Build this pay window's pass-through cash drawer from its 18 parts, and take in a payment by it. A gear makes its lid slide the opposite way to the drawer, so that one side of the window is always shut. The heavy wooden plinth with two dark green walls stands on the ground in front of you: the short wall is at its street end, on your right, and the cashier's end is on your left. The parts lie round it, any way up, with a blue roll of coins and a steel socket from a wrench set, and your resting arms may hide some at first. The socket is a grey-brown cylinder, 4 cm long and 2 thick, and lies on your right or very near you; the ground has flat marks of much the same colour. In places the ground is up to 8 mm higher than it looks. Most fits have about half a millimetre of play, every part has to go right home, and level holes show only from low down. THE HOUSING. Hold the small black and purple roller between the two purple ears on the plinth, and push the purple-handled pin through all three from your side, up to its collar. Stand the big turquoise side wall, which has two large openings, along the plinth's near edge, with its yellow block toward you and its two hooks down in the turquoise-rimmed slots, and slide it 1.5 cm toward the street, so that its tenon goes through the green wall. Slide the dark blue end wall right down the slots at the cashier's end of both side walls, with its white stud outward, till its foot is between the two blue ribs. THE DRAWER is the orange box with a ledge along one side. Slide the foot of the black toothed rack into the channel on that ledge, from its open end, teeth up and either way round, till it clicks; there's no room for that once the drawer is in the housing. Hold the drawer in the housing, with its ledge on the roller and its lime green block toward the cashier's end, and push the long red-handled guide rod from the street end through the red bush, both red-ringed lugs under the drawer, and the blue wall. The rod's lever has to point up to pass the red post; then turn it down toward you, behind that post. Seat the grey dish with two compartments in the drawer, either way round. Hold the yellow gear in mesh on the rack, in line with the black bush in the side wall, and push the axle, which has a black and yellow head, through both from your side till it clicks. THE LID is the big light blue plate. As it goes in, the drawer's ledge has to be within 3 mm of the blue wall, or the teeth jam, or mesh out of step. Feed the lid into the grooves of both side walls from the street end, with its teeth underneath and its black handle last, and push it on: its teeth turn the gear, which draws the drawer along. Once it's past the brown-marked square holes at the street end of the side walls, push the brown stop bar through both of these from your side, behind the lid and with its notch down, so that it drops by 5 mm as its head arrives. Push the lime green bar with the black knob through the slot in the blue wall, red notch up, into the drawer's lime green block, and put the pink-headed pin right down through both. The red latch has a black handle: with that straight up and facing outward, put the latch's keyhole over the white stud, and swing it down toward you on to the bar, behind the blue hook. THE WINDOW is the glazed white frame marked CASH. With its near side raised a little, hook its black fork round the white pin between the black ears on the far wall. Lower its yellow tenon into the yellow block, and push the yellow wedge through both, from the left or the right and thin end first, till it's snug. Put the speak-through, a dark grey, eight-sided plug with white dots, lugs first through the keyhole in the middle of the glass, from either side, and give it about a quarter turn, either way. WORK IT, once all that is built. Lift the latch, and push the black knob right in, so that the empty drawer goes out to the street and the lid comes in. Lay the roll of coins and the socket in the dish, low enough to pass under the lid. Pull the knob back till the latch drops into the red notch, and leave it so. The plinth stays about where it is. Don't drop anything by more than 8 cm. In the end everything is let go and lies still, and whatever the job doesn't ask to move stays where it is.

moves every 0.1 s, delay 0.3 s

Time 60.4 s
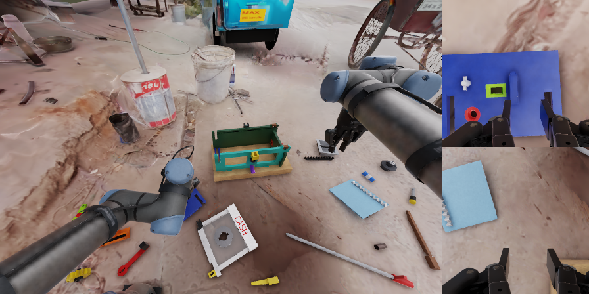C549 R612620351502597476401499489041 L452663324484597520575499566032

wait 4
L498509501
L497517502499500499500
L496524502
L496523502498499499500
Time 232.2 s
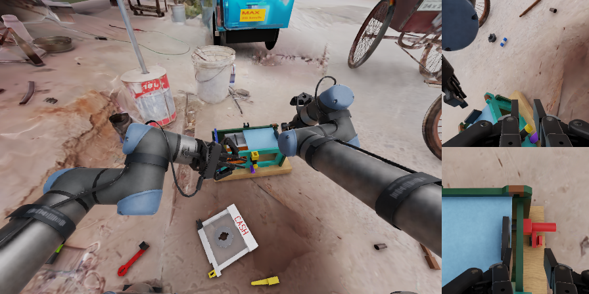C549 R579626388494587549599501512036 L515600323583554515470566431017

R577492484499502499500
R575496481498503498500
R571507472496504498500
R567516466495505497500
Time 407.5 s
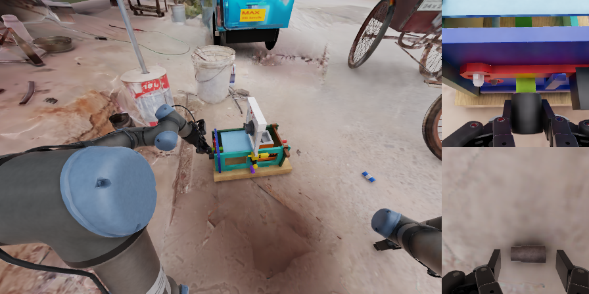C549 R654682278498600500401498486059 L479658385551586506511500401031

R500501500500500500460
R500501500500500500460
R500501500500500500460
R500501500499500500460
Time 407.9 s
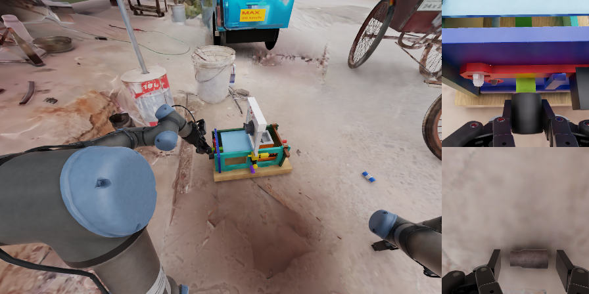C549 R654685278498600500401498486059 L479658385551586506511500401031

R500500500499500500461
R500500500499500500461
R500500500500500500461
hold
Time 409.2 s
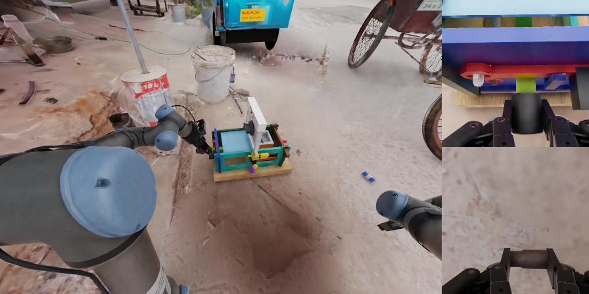C549 R655665296502600508404504472039 L479658385551586506511500401031

R484468567509486495490
R479468565509486495490
R477467564508486495490
R473467562509485496490
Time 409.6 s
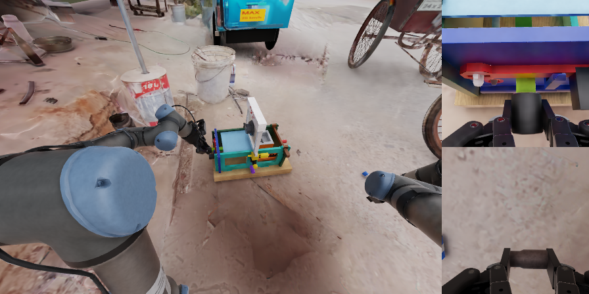C549 R651654321506598520412514456039 L479658385551586506511500401031

R471466561509485496490
R467466559509486496490
R465465558509486496490
R462464555509486496490
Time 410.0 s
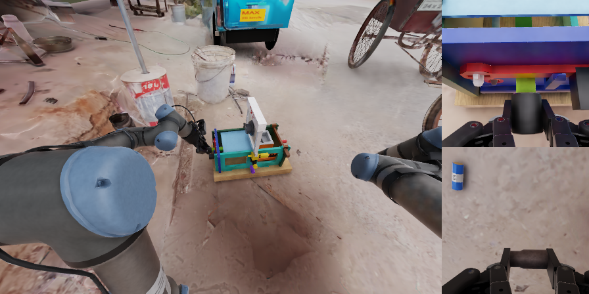C549 R642642344507595532422525442039 L479658385551586506511500401031

R459464552509486497490
R455463550509487497490
R455463548509487497490
R452463545510486497490
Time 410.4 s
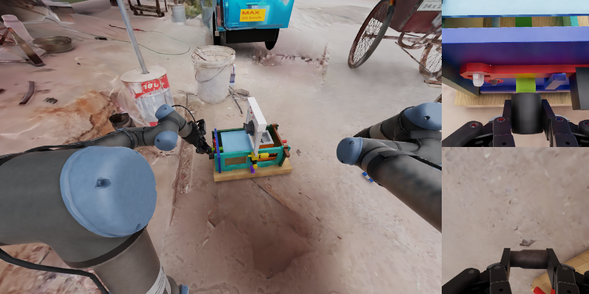C549 R629629364504590544435536433039 L479658385551586506511500401031

R451463543510486497490
R447463540510487497490
R446462538509487497490
R442468534508486497490
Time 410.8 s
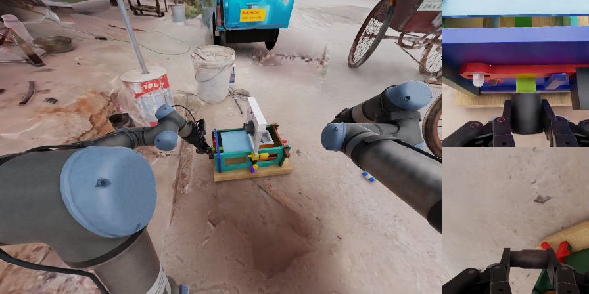C549 R612616381499584554449546428039 L479658385551586506511500401031

R439475533507485498490
R436500525502484497490
R436520519498484497490
R439541510494483496490
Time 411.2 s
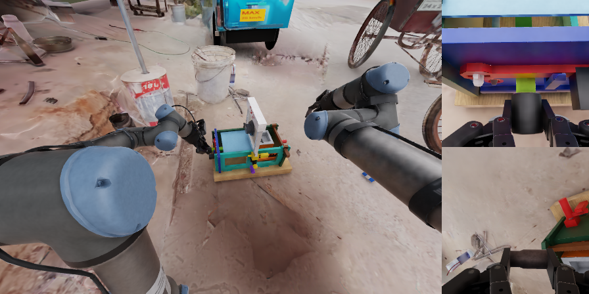C549 R591603395491577563463556426039 L479658385551586506511500401031

R443548506493484496490
R446552500492484495490
R446554497492484495490
R452548495493485496490
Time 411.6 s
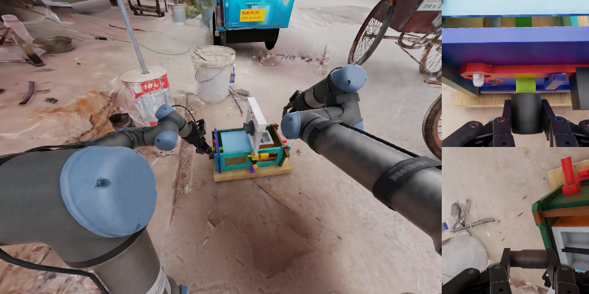C549 R568611401482580558482555419039 L479658385551586506511500401031

R458543494494487497490
R468532494495490498490
R474527495496492498490
R486514497498496499490
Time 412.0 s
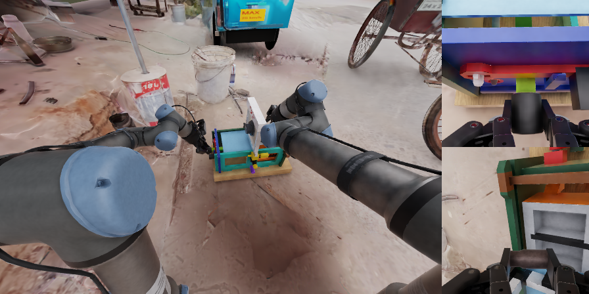C549 R550629400476586546502548412039 L479658385551586506511500401031

R493506499
hold
hold
hold
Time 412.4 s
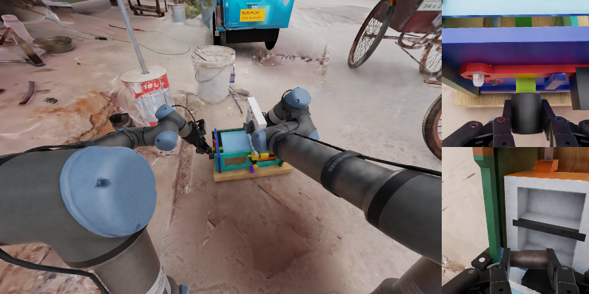C549 R542638398475588540510544411039 L479658385551586506511500401031

R500503500
R500507500499501500490
R500510500
R500512500
R500512500
R500512500
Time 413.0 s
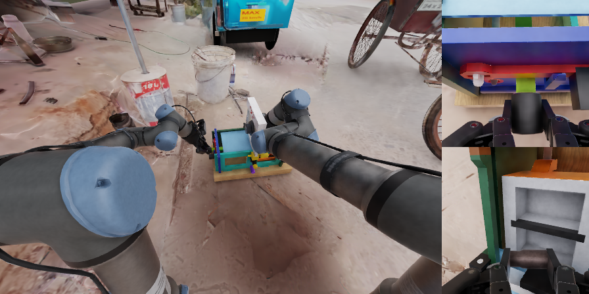C549 R541639398475588540510543410039 L479658385551586506511500401031

R500509500
R500507500
R500506500
R500505500
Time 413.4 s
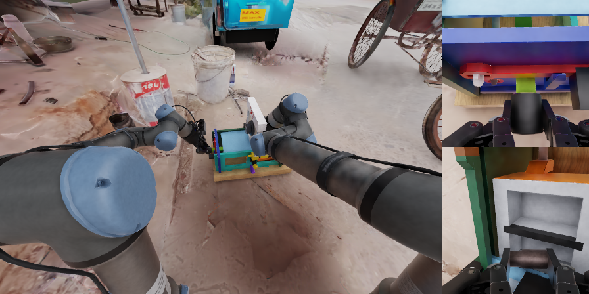C549 R541643398475588540509543410039 L479658385551586506511500401031

R500505500
R500503501
R500503501
hold
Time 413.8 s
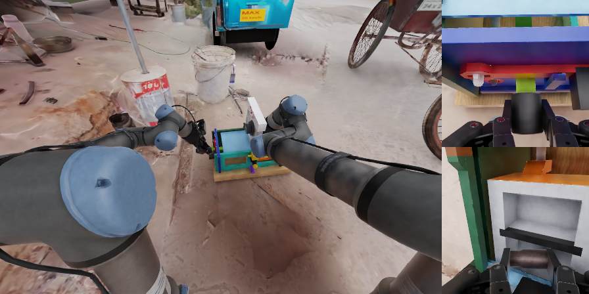C549 R541645398475588540509543410039 L479658385551586506511500401031

hold
hold
hold
R500499500500500500514
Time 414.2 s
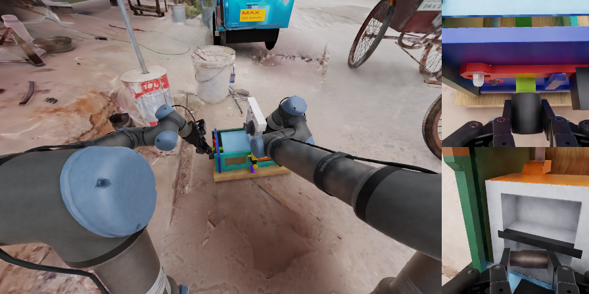C549 R541645398475588540509543410039 L479658385551586506511500401031

hold
hold
hold
R500500499499500500490
R500500499499500500490
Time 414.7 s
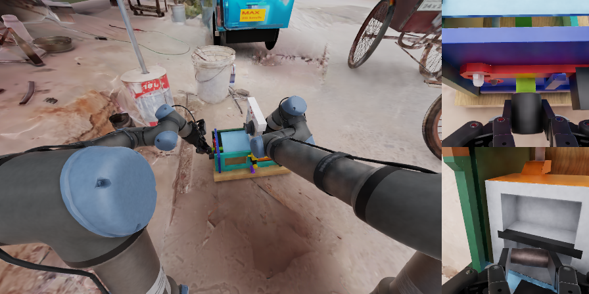C549 R541645398475588540509543410047 L479658385551586506511500401031

R500501499500500500490
hold
hold
hold
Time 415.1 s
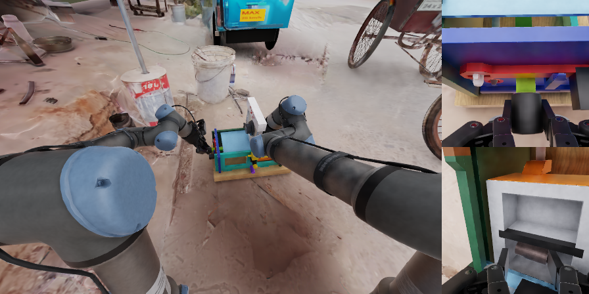C549 R541645398475588539509543410043 L479658385551586506511500401031

hold
hold
hold
R505481492
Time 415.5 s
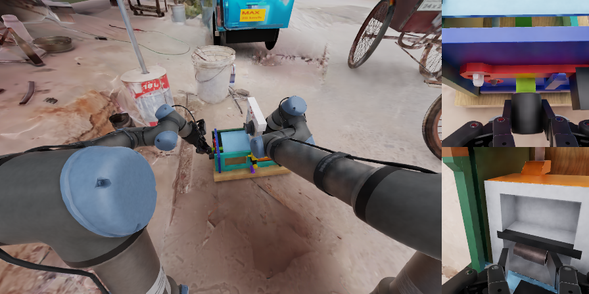C549 R542646398475588540509543410042 L479658385551586506511500401031

R510463484
R530454492503500497500
R545459506506499495500
R562472520507502493500
R567482523505504493500
R573500518500510496500
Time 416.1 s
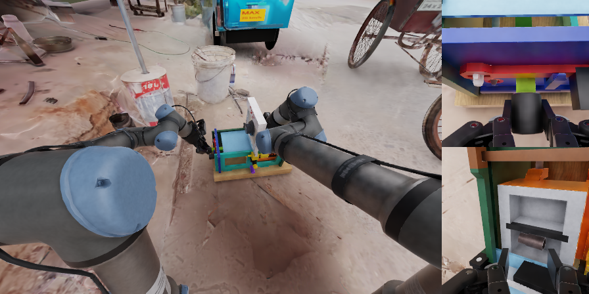C549 R548633395476588542510545411042 L479658385551586506511500401031

R574512510496514498500
R575521500492518501500
R574522497491519502500
R574523492491520503500
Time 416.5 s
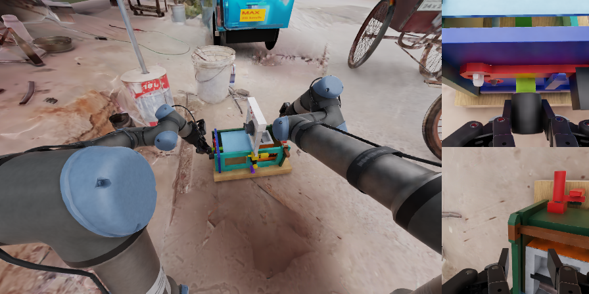C549 R573628402486587547507548413042 L479658385551586506511500401031

R572524490492520503500
R572524485491520502500
R572524483491520503500
R572523479491520503500
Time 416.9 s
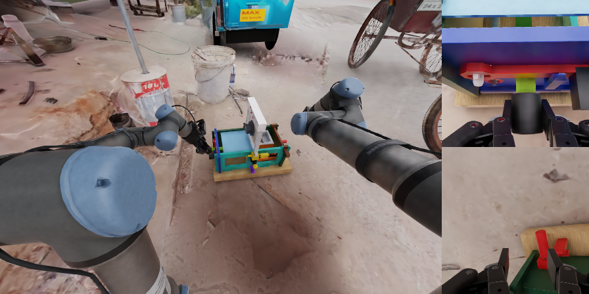C549 R600635401494591540484539409042 L479658385551586506511500401031

R571523477492520503500
R569522474492520503500
R568522471492520503500
R566522468492520503500
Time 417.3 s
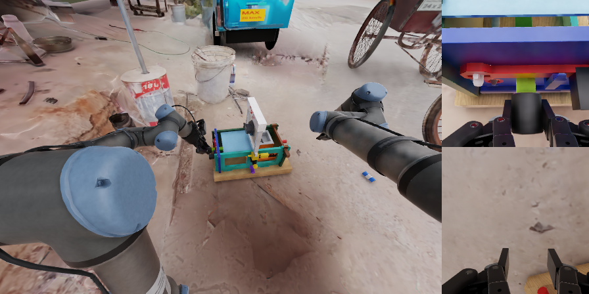C549 R629644394501596529457527414042 L479658385551586506511500401031

R565522465492520503500
R564522462492520503500
R563522459492521503500
R560522456492521504500
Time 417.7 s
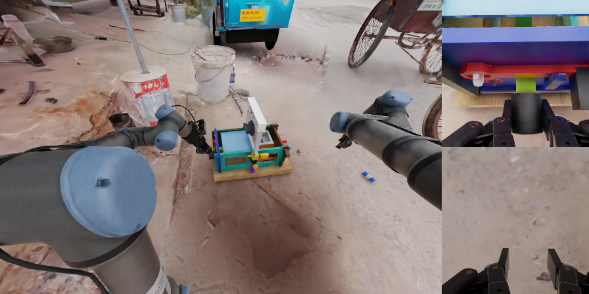C549 R651650384503598520438518424042 L479658385551586506511500401031

R558521454492521504500
R554520454493519504500
R549519455493518503500
R538515463495514502500
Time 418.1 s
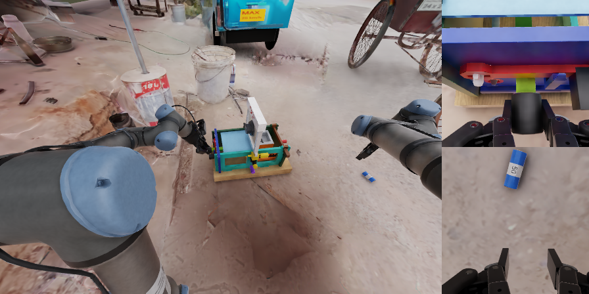C549 R674658369503599510419508442042 L479658385551586506511500401031

R529512471496511502500
R514507485498506501500
R506504493499503501500
R499502499
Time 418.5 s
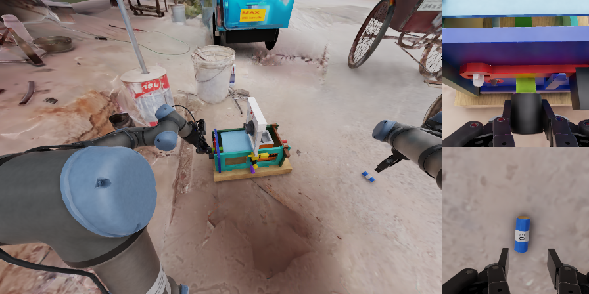C549 R691663354501600502408501460042 L479658385551586506511500401031

hold
hold
hold
hold
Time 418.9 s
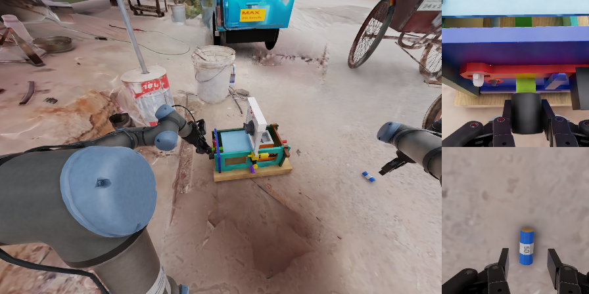C549 R693664352500600501407500464042 L479658385551586506511500401031

R500510500498500499500
R500518500496501499500
R499525501494502498500
R498526501494502498500
R499526501496501499500
R500527500
R501525498
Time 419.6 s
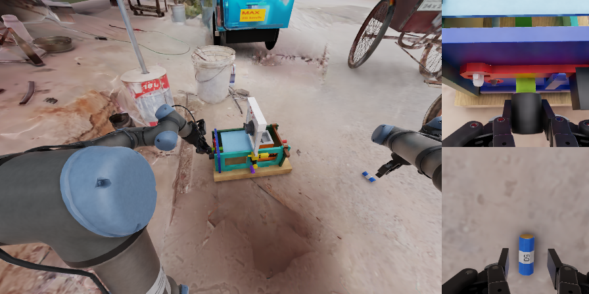C549 R693670352502600496406500465042 L479658385551586506511500401031

R500522498
R500515498
R500512499
R500507499
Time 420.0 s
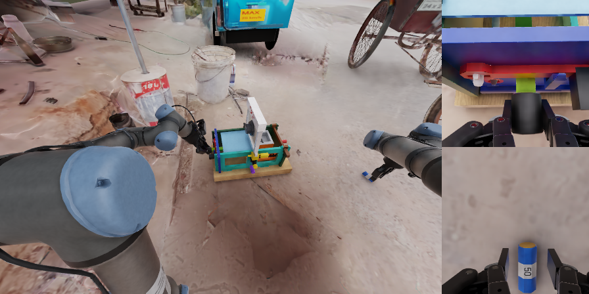C549 R693679352502600494406500466042 L479658385551586506511500401031

R500505499
R500502499500500500460
R500502500500500500460
R500502500500500500460
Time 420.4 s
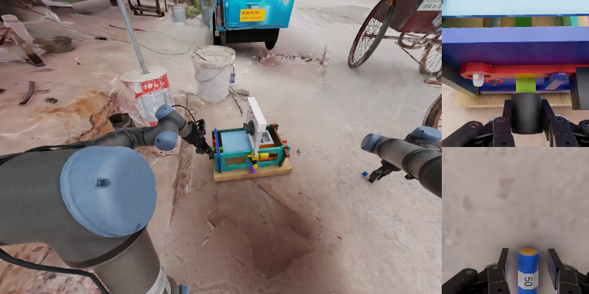C549 R693683352502600493406500466042 L479658385551586506511500401031

R500501500500500500472
R500501500500500500478
R500501500500500500478
R500482500500500500478
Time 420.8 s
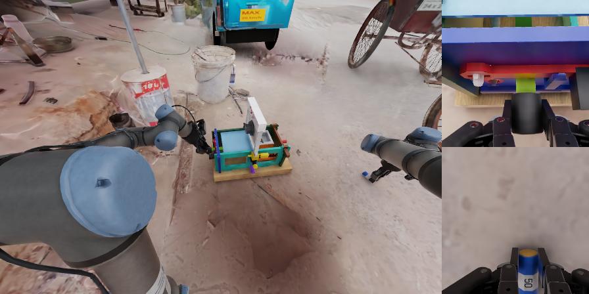C549 R693683351502600494406500466022 L479658385551586506511500401031

R500463500
R488449517503487499490
R476450533507475498490
R463456547509464497490
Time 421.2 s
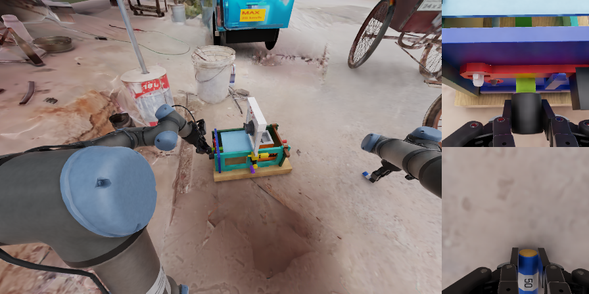C549 R693680351502600493406499466022 L479658385551586506511500401031

R460460547509463497490
R455463547509461496490
R454462545509461496490
R452461542509461495490
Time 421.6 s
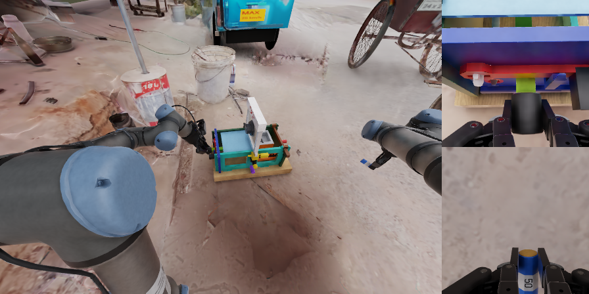C549 R684664363505600502422505438022 L479658385551586506511500401031

R451461541508462494490
R449460538509462493490
R448461536509462492490
R446459533510462491490
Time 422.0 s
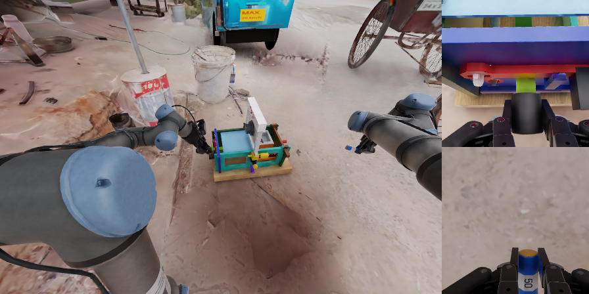C549 R667651379506599516461517409022 L479658385551586506511500401031

R444459531510462491490
R443459528510462490490
R443459526510462490490
R441458523510463489490
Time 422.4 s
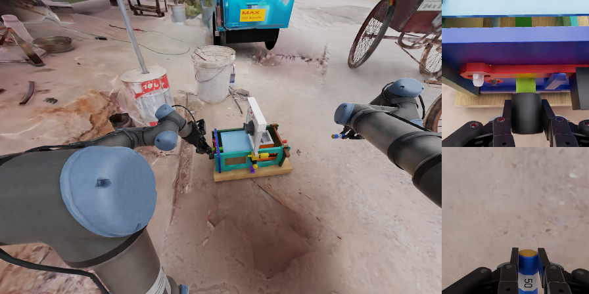C549 R647637392504595530511529405022 L479658385551586506511500401031

R441458520510463488490
R439457517511464487490
R439458515512464487490
R434469512511466487490
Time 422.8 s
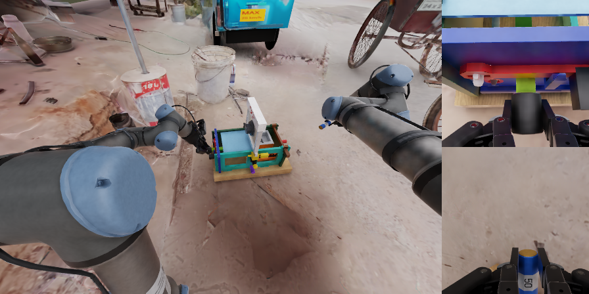C549 R626623401499591542557535426022 L479658385551586506511500401031

R430482510509467486490
R429509505504474486490
R432526503501480487490
R434538498499484488490
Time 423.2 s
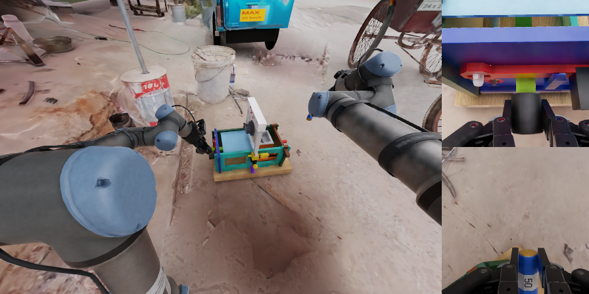C549 R603610406492585553588531464022 L479658385551586506511500401031

R435540496499484489490
R436540491499484489490
R438539490500485489490
R449531489500487490490
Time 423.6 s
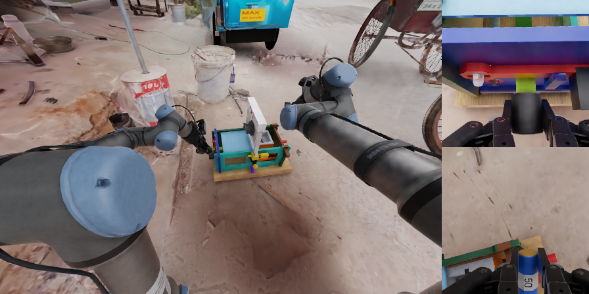C549 R578619407492585552598516490022 L479658385551586506511500401031

R461524491500490492490
R480512495500495496490
R492505498
hold
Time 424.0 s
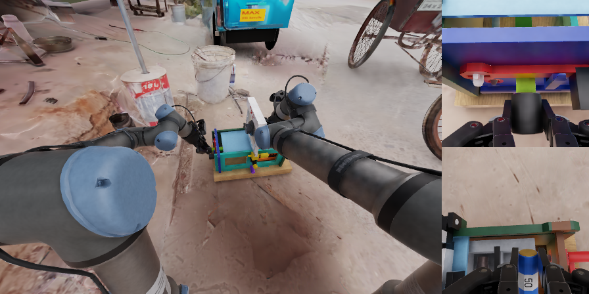C549 R557632403494586550600503508022 L479658385551586506511500401031

hold
hold
hold
R501502500502501501490
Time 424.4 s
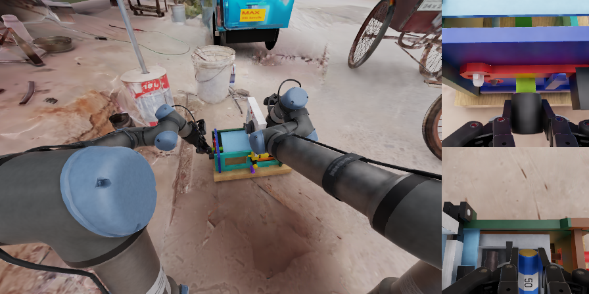C549 R553635402494587550599500511022 L479658385551586506511500401031

R501506500504501501490
R501509500503501501490
R500510500
R499511500
R499511500
R499509500
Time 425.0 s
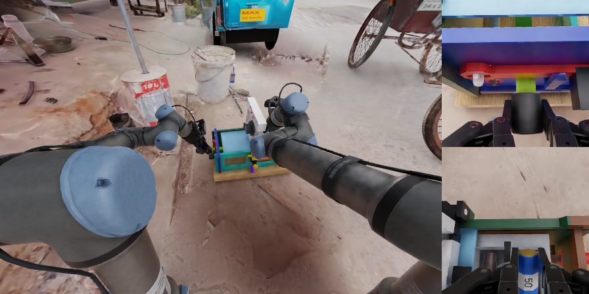C549 R554637402494585553599501510022 L479658385551586506511500401031

R499507500
R499506500
R499505500
R499505499
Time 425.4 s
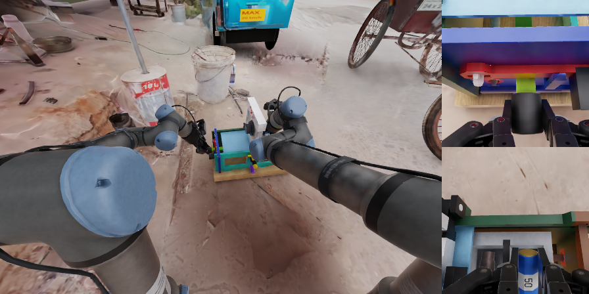C549 R554641402494585553599501510022 L479658385551586506511500401031

R499503499
hold
hold
hold
